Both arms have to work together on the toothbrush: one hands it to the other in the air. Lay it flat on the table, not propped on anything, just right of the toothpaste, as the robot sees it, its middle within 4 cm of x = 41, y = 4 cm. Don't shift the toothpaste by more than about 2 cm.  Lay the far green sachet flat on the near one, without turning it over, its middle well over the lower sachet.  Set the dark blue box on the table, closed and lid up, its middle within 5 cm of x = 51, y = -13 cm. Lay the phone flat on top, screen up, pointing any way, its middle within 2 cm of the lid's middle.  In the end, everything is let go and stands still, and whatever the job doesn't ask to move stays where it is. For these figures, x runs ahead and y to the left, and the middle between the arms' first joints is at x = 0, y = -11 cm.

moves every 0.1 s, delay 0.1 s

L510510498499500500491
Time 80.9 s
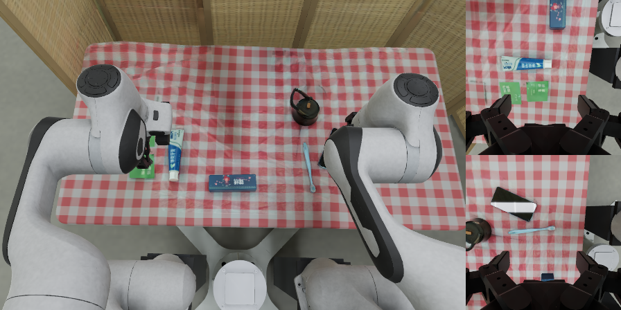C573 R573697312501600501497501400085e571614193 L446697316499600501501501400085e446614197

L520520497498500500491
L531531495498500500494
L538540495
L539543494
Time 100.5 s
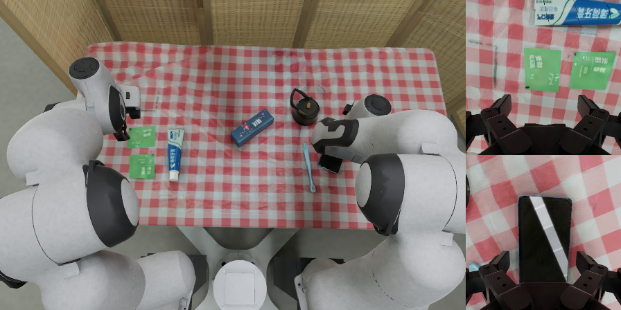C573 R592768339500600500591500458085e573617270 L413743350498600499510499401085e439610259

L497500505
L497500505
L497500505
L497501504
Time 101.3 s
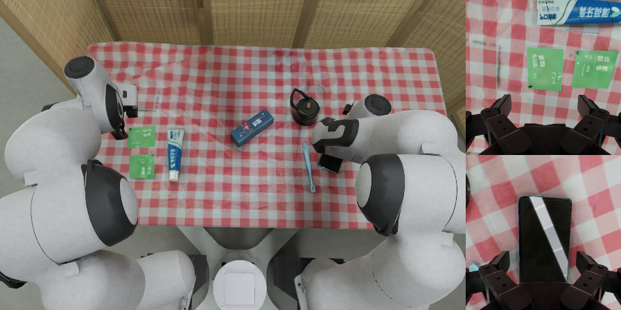C573 R592767339500600500591500458085e573617270 L412742351499600500509501400085e438611260

hold
R500500498
R500500498
R500500498
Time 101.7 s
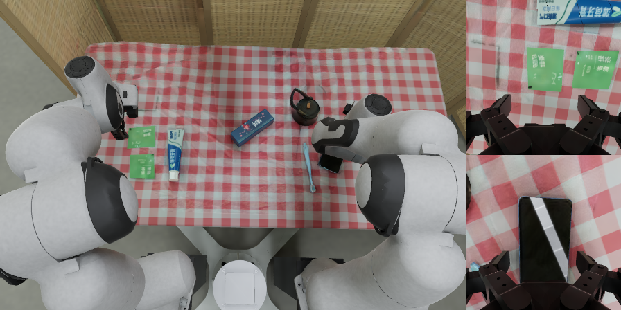C573 R592767339500600500591500458085e573617270 L412743351500600500509500400085e438611260

R500500498
R500500498
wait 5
R500502499
R500503499499501500500
R500507498
R500510498
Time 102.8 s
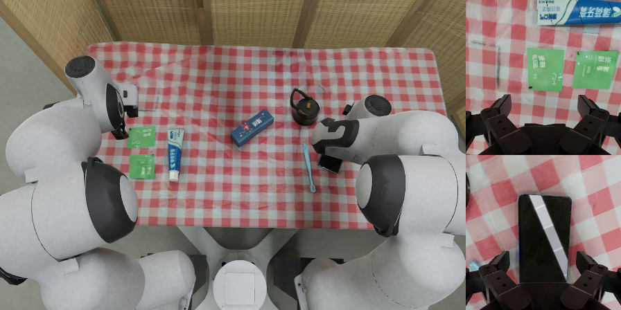C573 R592767338500600500591500458085e573616270 L412743352500600500509500400085e438611260

R501511499
R501513500
R501515502
R501517503
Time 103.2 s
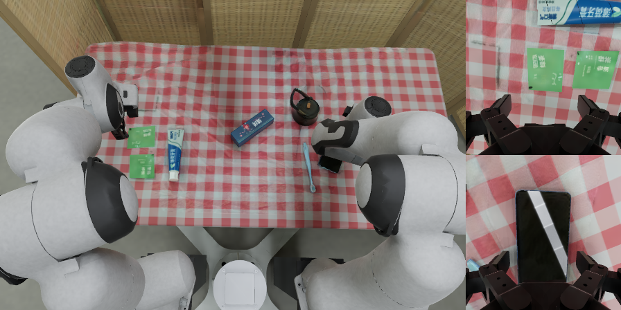C573 R592768337500600499590500457085e573617270 L412743352500600500509500400085e438611260

R501518504
R502517505501500500500
R502514505
R502512506
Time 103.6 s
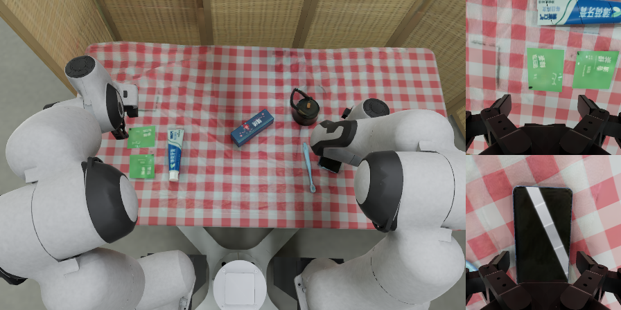C573 R591771336499600499590500456085e574618272 L412743352500600500509500400085e438611260

R502509507
R501508507
R501508507
R501508507
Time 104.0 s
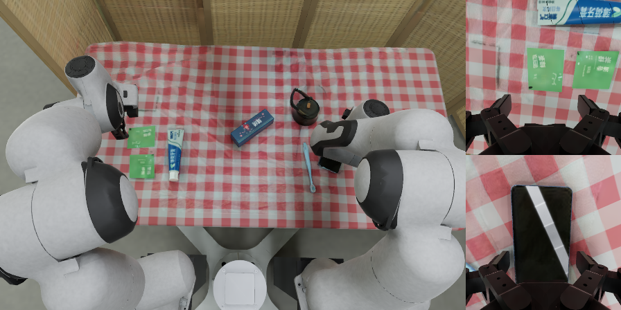C573 R591771336499600499590500456085e574618272 L412743352500600500509500400085e438611260

R502508506
R502506505
R502504505
R501502503
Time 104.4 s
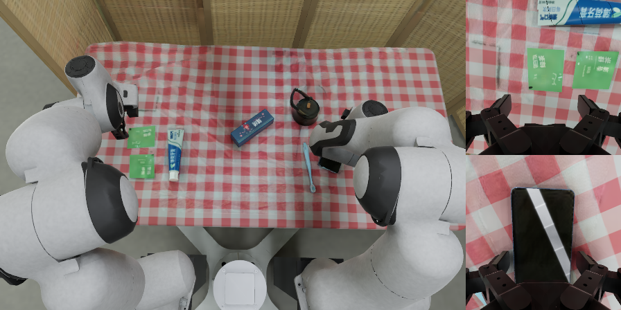C573 R592773337499600500590500457085e574619274 L412743352500600500509500400085e438611260

R500500502
hold
R499498499
R499498499
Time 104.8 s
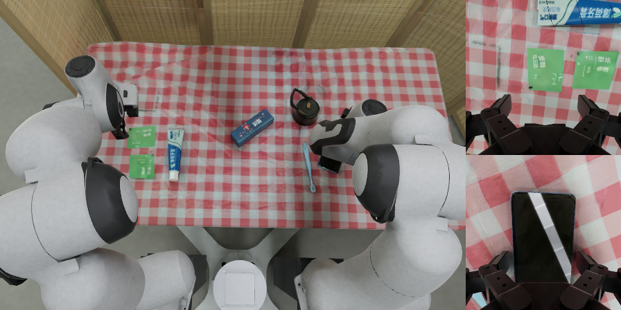C573 R592774338499600500590500457085e574620275 L412743352500600500509500400085e438611260

R499498499
R499498499
R499498499
R499498499
R499498499
R499498499
R500498499
R500498499
R500498499
R500498499
R500499498
R500499498
R500500497
R500500497
R500500497499501500460
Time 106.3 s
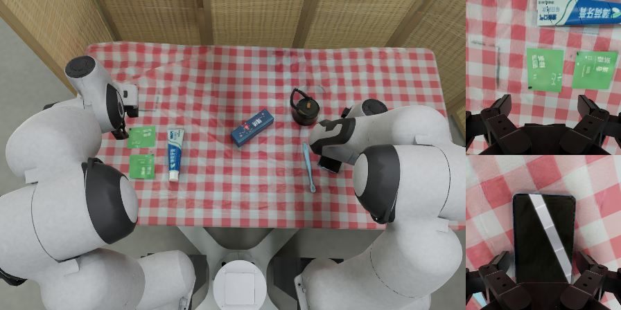C573 R592773339499600500590501457085e574620275 L412743351500600500509500400085e438611260

R500500498500501500460
R500500499500501500460
R500500499500501500460
R500500500500501500460
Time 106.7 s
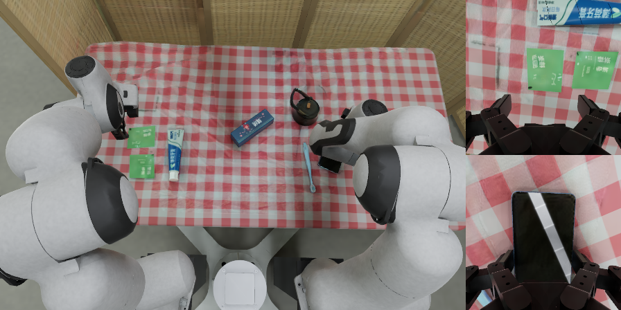C573 R592773338499600500590501457072e574619274 L412743351500600500509500400085e438611260

R500500500500500499460
hold
hold
hold
hold
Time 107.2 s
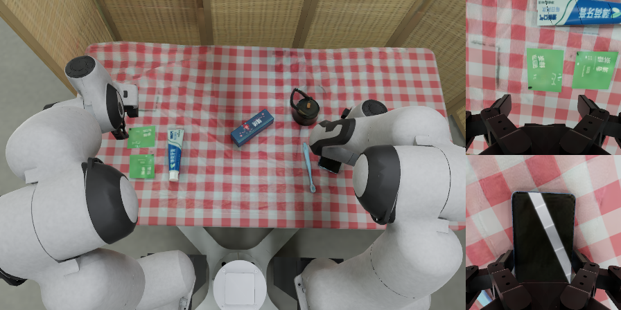C573 R592773338499600500590500456072e574619274 L412743351500600500509500400085e438611260

hold
hold
hold
hold
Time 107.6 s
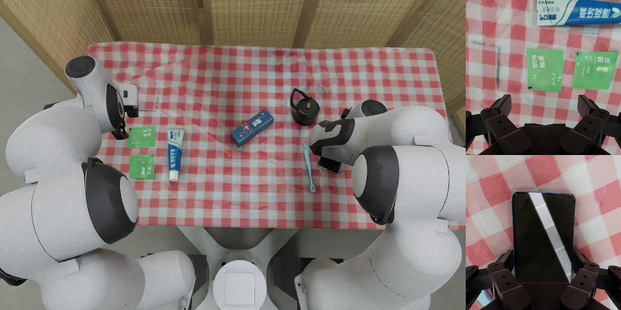C573 R592773338500600500590500456072e574619274 L412743351500600500509500400085e438611260

hold
hold
R499489501
R498479501500501500490
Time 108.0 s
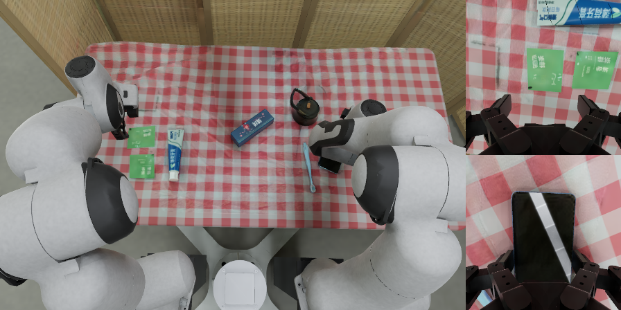C573 R592773338500600500590500457072e573619274 L412743351500600500509500400085e438611260

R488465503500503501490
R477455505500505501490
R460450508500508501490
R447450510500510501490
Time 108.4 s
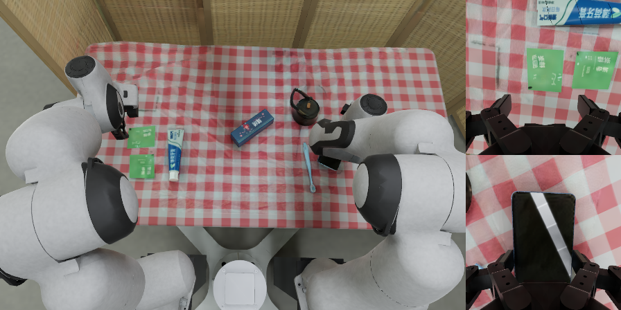C573 R589766340501600500589499454072e572616269 L412743351500600500509500400085e438611260

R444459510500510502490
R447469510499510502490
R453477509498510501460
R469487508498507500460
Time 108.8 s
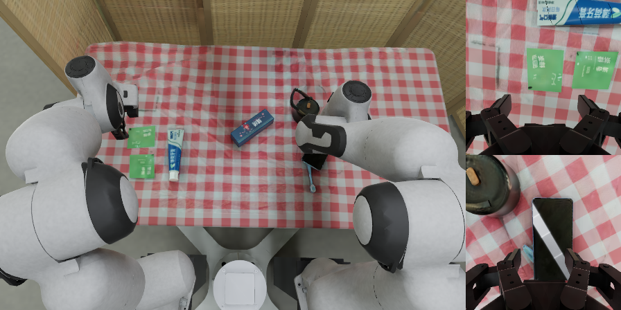C573 R572754343500600502584501445053e569612260 L412743351500600500509500400085e438611260

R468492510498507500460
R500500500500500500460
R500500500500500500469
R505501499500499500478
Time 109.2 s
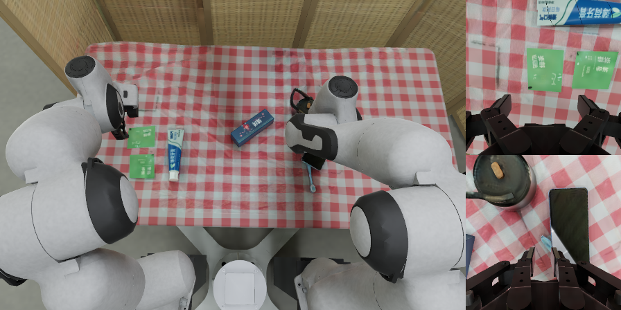C573 R565752344500600502581501441017e568611258 L412743351500600500509500400085e438611260

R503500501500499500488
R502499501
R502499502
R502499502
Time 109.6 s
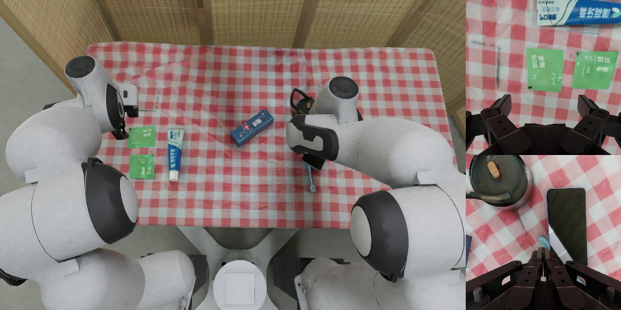C573 R566752344500600501581500441001e568611258 L412743351500600500509500400085e438611260

R507503501500499502540
R513507501500498503540
R520513501499496504540
R524518501499496506540
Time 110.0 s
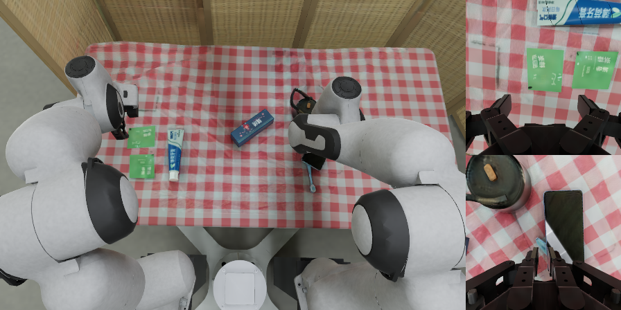C573 R568752343500600501582501442018e569611258 L412743351500600500509500400085e438611260

R526523502499495507540
R525527503499495508540
R517523504500496506540
R512523506500496505535
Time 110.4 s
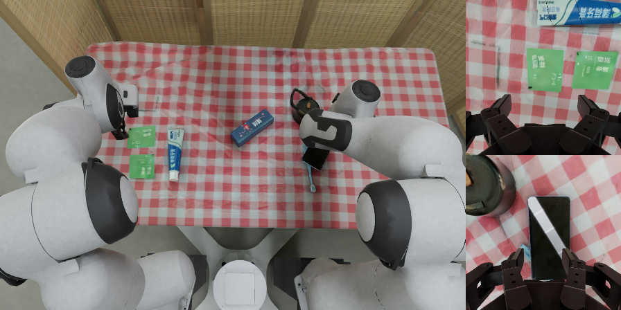C573 R577756342494600500584504445055e571612261 L412743351500600500509500400085e438611260

R507522508500497504526
R503519509500497504517
R501520510500498503508
R500520511500499503500
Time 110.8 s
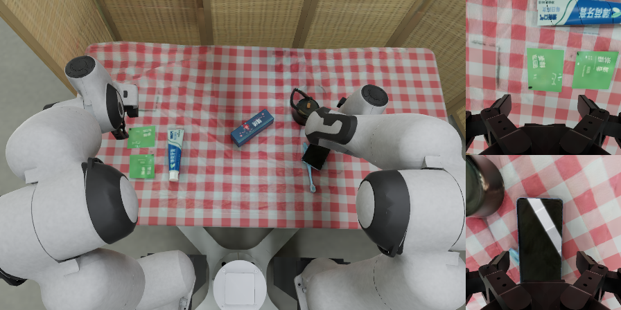C573 R580760341492600499585506448085e572614264 L412743351500600500509500400085e438611260

R498520511
R498517511
R497516511
R497516511
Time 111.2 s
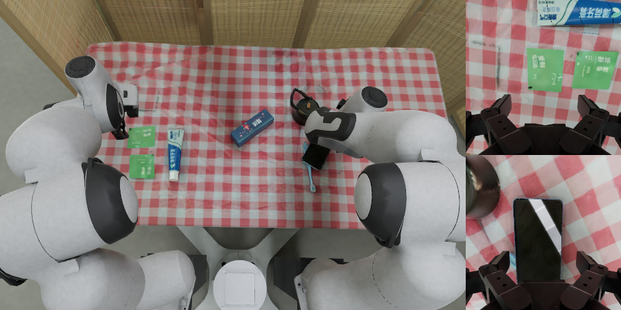C573 R581763341491600498585507448085e572615267 L412743351500600500509500400085e438611260

R496516510
R496517510
R497515510
R498512510
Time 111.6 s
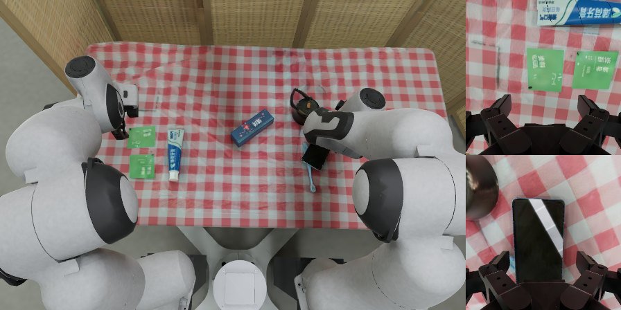C573 R581766341491600498585507448085e572616269 L412743351500600500509500400085e438611260

R498510510
R498508510
R497508510
R497508509
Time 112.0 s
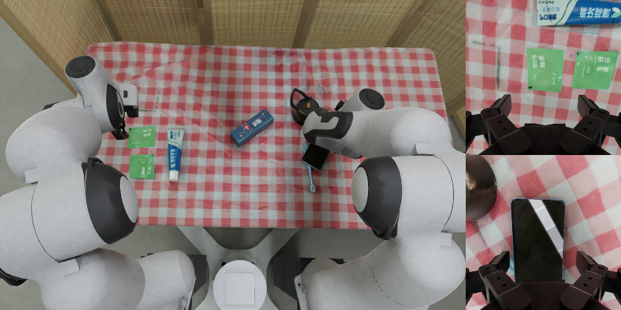C573 R581766341491600498585507448085e572617270 L412743351500600500509500400085e438611260

R498508508
R499506506
R500504503
hold
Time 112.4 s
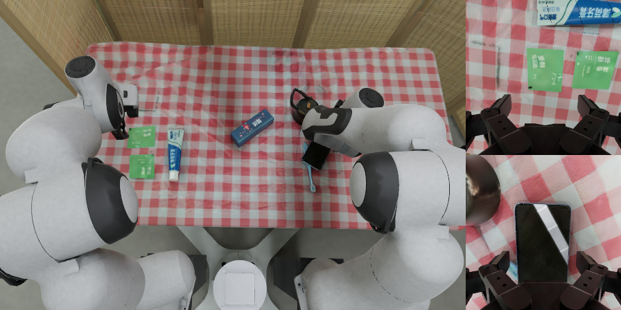C573 R580768343489599499585508448085e572618272 L412743351500600500509500400085e438611260

hold
R500497499
R500497499
R500497499
R500497499
R500497499
R500497499
R500497499
R499497499
R500498498
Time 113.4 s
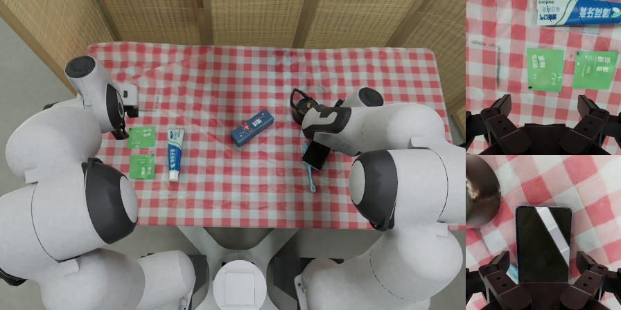C573 R580769344489599499585508448085e572619273 L412743351500600500509500400085e438611260

R500499498
R500500497
R500500497
R500500497
R500500497
R500500497
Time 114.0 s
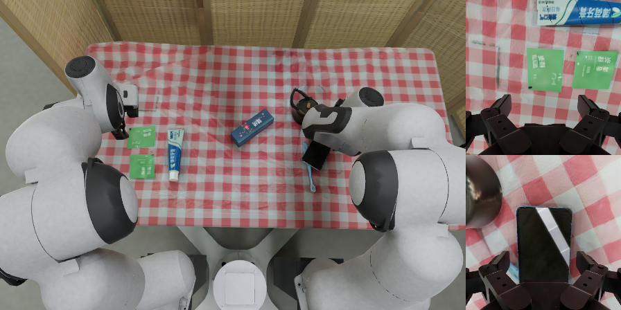C573 R580768344489599499585509448085e572618273 L412743351500600500509500400085e438611260

R500500498
hold
hold
hold
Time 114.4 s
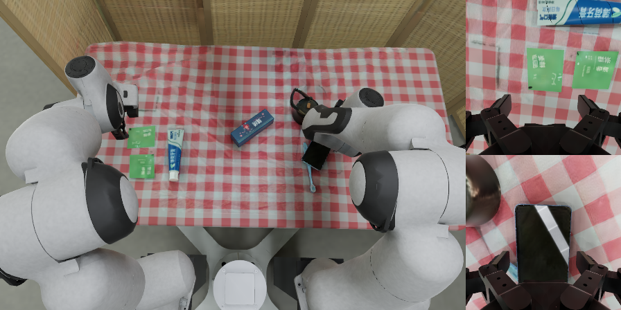C573 R580768343489599499585508448085e572618273 L412743351500600500509500400085e438611260

hold
R499503499
R498505498
R498508498
R497510498
R497512500
R498513501
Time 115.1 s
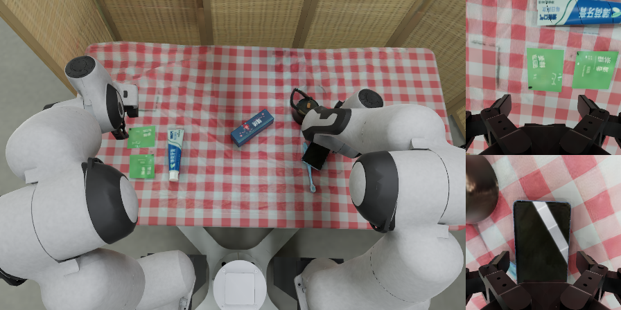C573 R580769342489599498585508449085e572618273 L412743351500600500509500400085e438611260

R499512503
R500511504
R500510504
R500509505
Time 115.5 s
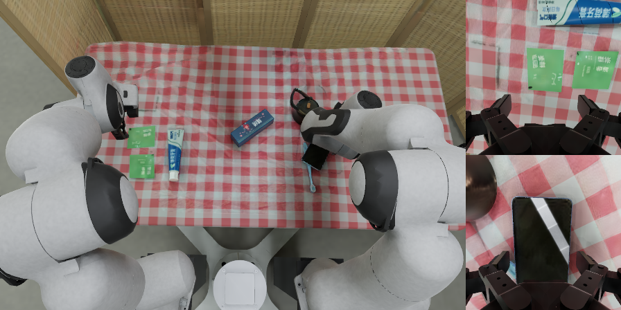C573 R579770341489599498585508448085e572619273 L412743351500600500509500400085e438611260

R500508504
R500506504
R500503504
R500500504
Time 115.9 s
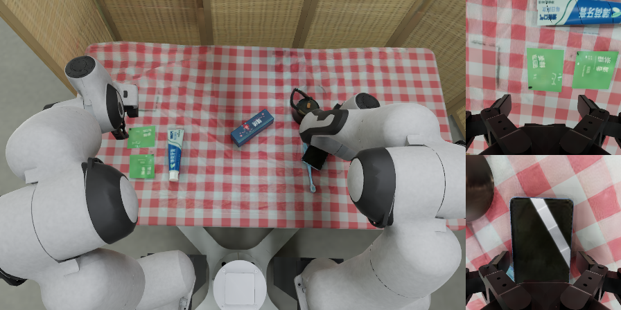C573 R579772341490599498585508448085e572620275 L412743351500600500509500400085e438611260

R500499504
R500498503
hold
hold
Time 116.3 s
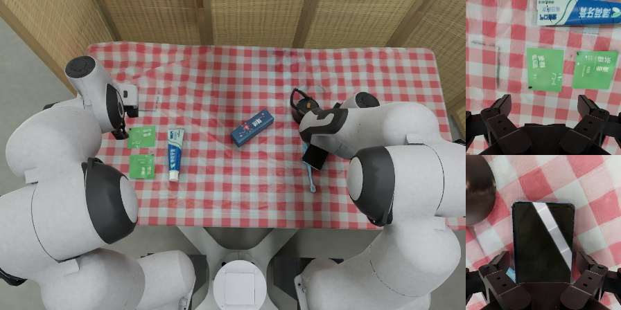C573 R579772343490599499585508448085e572620275 L412743351500600500509500400085e438611260

hold
hold
hold
hold
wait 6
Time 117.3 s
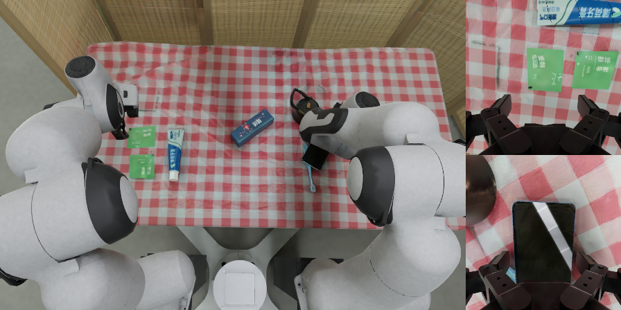C573 R579772342489599499585508448085e572620275 L412743351500600500509500400085e438611260

hold
R500499500500499500460
R500499500500499500460
R500499500500499500460
R500499500500500500460
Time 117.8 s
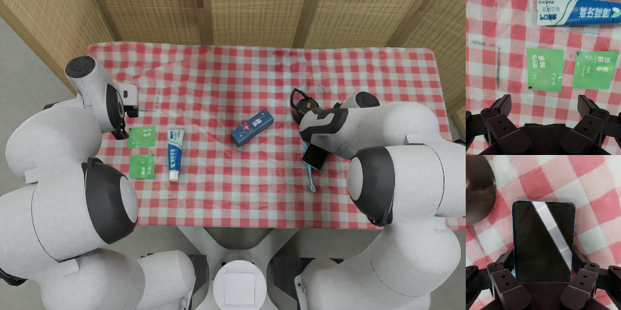C573 R579772342489599499585508449072e572620275 L412743351500600500509500400085e438611260

R500500500500500500460
R500500500500500500460
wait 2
R500489500
R500478500
R500463500
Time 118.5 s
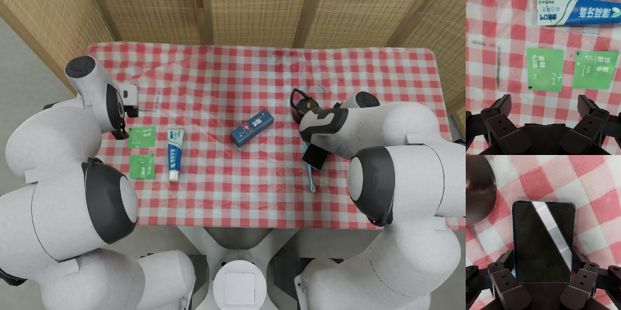C573 R579772342489599498585509449072e572619274 L412743351500600500509500400085e438611260

R500449501
R492443502501502498490
R482443503501504497490
R468455504501507497490
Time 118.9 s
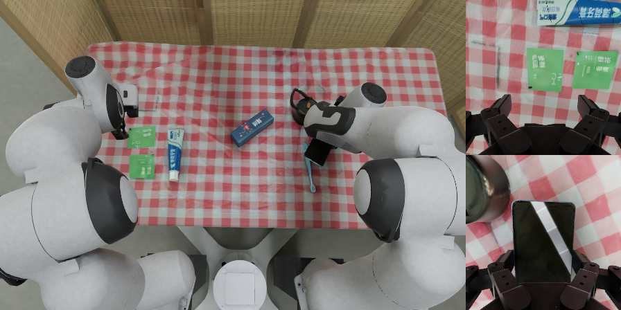C573 R579763344488599498586509450072e572616269 L412743351500600500509500400085e438611260

R459468504501509497490
R460480503500509497490
R459489504500509496490
R458494507499509496490
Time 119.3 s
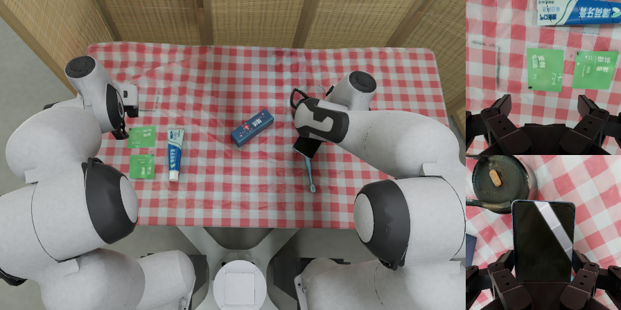C573 R569752346489599499583508444072e570612261 L412743351500600500509500400085e438611260

R456495510500510496490
R468496510500508497490
R468498512500508497490
R466501513499509496490
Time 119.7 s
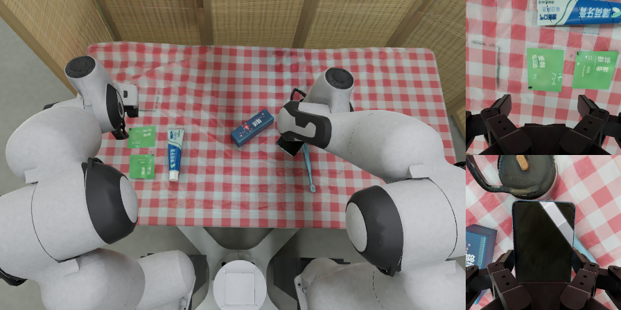C573 R556751348491600500578507438072e567612261 L412743351500600500509500400085e438611260

R460502516499510496490
R468502513500507496490
R465504514500507497490
R464505514500508496490
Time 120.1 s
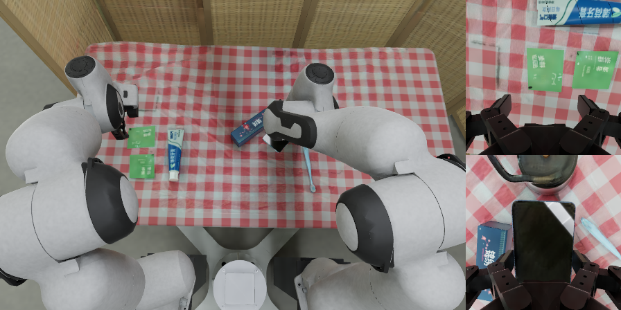C573 R546750351493600499574505433072e564613263 L412743351500600500509500400085e438611260

R459505516499510496490
R468504514500508496490
R465506515500508497490
R466509515500508496490
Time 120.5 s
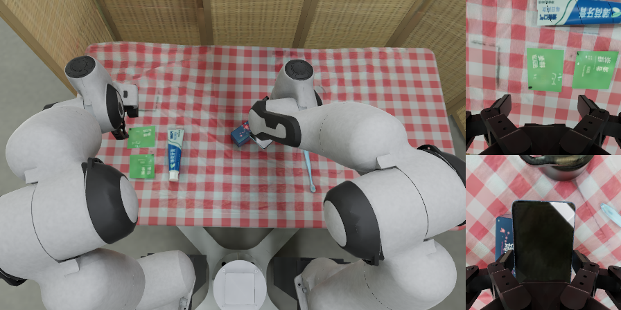C573 R534752354494600499569503427072e559616267 L412743351500600500509500400085e438611260

R466510515500508496490
R473508513500506497490
R477510512500505497490
R482511511500505497490
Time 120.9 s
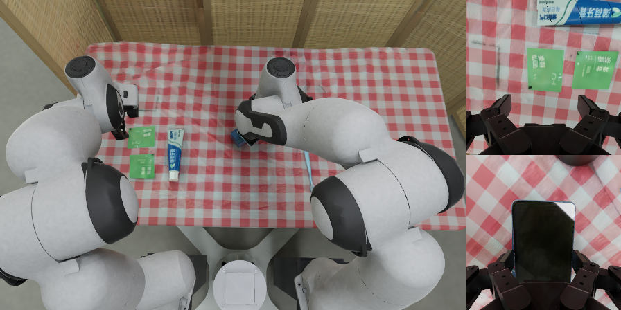C573 R525753356496600499565502424072e556618270 L412743351500600500509500400085e438611260

R485511510500505497490
R486511509501504497490
R490511507501503497490
R493510506501503497490
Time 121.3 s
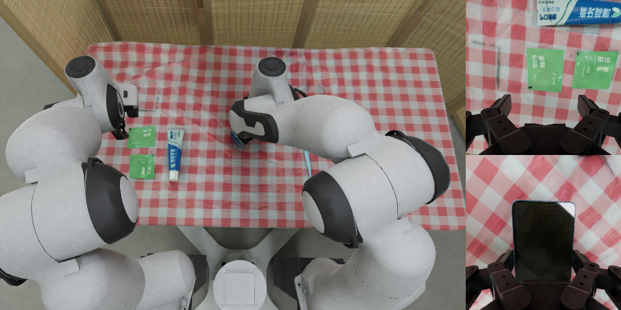C573 R521757358496600498562500422072e553621273 L412743351500600500509500400085e438611260

R495510506501502498490
R496508506502502498490
R496507506502502498490
R496506506502502498490
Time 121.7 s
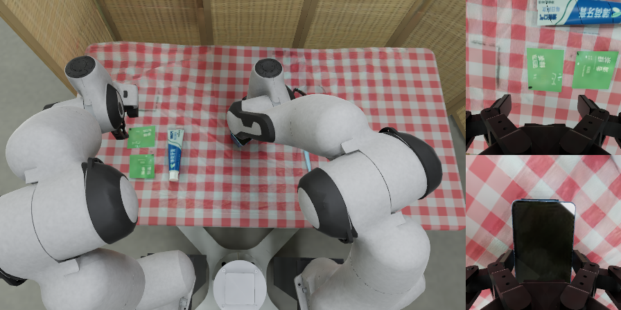C573 R520760358497600496561499421072e552623275 L412743351500600500509500400085e438611260

R496505507503501499490
R496505506503501499490
R496504506503501499490
R496502507503501499490
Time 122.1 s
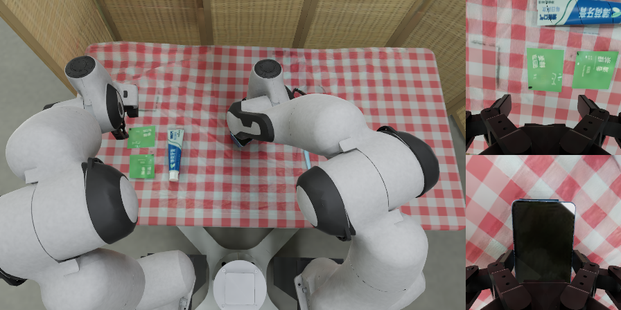C573 R520761358498600496561498421072e551624276 L412743351500600500509500400085e438611260

R496501507503501499490
R496501507504501499490
R496501507503501499490
R496501505503501499490
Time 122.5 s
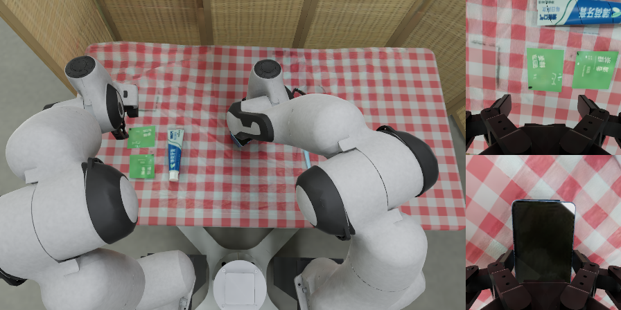C573 R520761358498600497561499421072e551624276 L412743351500600500509500400085e438611260

R497501503
R498501502
hold
hold
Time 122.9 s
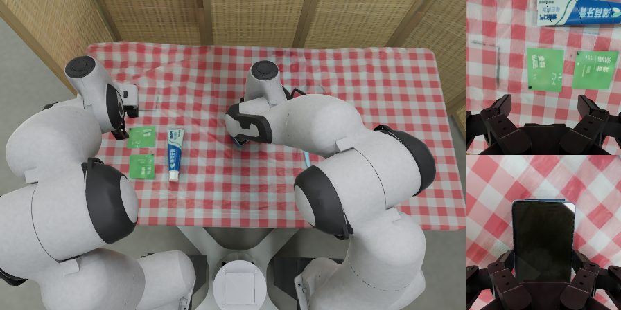C573 R519762359498600499560500420072e551624276 L412743351500600500509500400085e438611260

R502499501
R502499500
R502499500
R502500500
R502500500
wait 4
